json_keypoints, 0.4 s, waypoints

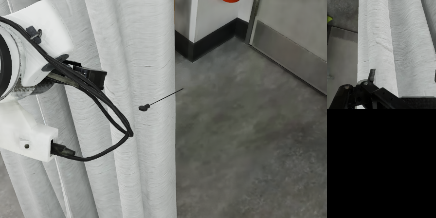R 437 -62 1363, 69 14 -71, -17 98 2, 88. Camera 116 -411 1814, 55 32 -77, 50 -87 0
{"arm": {"points": [354.2, -78.8, 1448.4, 446.4, -115.1, 1361.9, 427.7, -9.1, 1364.5]}}

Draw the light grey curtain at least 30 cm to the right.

{"arm": {"points": [359.4, -102.3, 1454.6, 469.6, -130.8, 1388.7, 444.8, -26.1, 1389.7]}}
